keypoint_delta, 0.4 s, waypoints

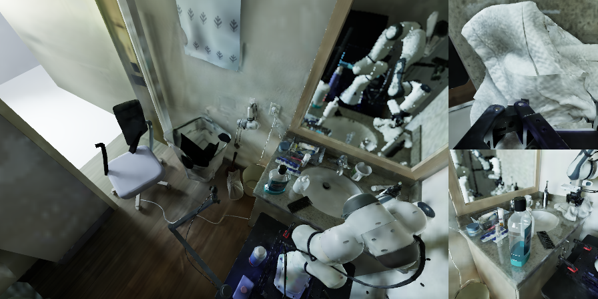R 832 1172 305, 0 100 0, 76 0 65, 55. Camera 1229, 0 80 59, 100 0 0

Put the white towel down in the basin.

R497482500529500526469500474
